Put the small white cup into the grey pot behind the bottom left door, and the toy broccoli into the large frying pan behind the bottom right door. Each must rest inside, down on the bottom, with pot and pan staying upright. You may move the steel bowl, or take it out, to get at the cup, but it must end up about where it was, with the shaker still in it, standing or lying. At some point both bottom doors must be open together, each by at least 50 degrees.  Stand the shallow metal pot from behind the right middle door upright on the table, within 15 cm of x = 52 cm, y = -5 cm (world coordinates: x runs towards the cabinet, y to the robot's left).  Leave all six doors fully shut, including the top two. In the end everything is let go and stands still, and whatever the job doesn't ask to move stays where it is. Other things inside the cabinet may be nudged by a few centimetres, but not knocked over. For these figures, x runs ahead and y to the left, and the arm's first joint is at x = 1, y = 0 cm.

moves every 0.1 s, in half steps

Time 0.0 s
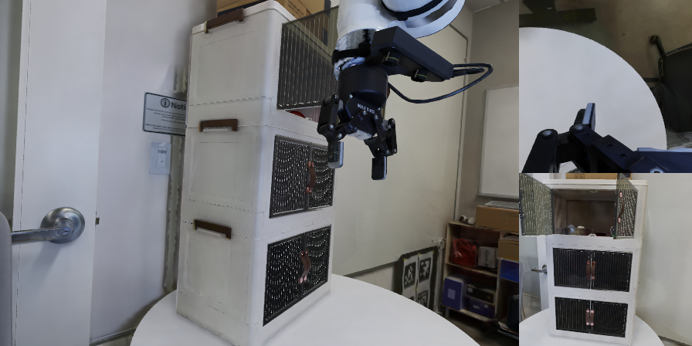C501 R539500356497598479413487452088e635405301

R508528509506498503500
R516554519513498506500
R523580528518496508500
R533592532521494508500
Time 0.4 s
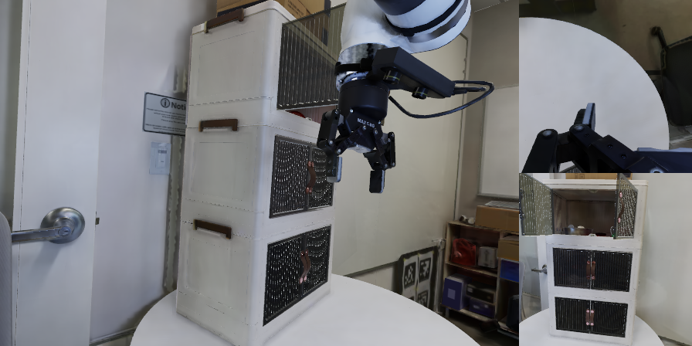C501 R539507358494598483413487452088e635405301

R538594533524492509500
R539592535524492509500
R540590537524492509500
R541588538524490509500
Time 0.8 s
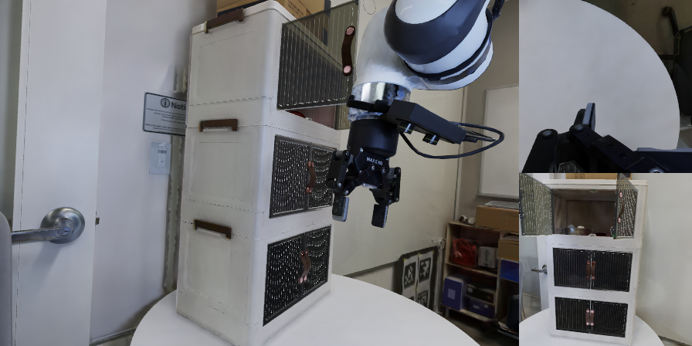C501 R543521362489599494415487449088e635405302

R540588541524490509500
R538584552526490508500
R537580562526492508500
R535576568526492508500
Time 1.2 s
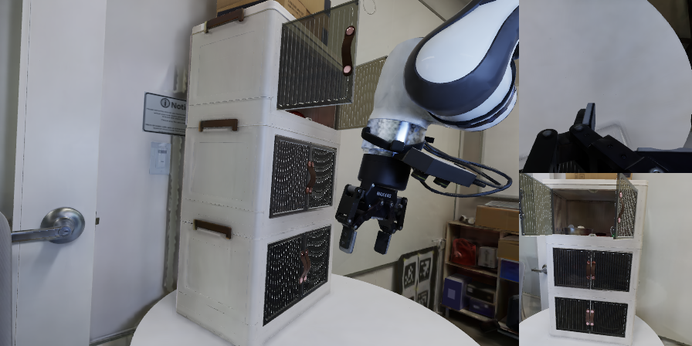C501 R547534369484599505417489445088e633405305

R530564578523492507500
R526554587523492507500
R521546594521490508500
R518534601520490507500
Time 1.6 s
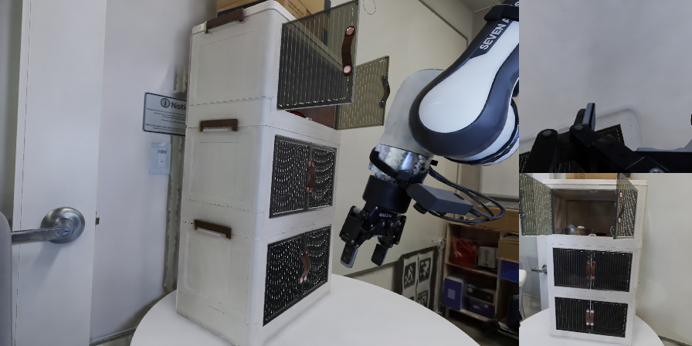C501 R550541381479597515419491442088e628406312

R514524603517492506500
R509516606517494506500
R502508610516494507500
R499506612516494507500
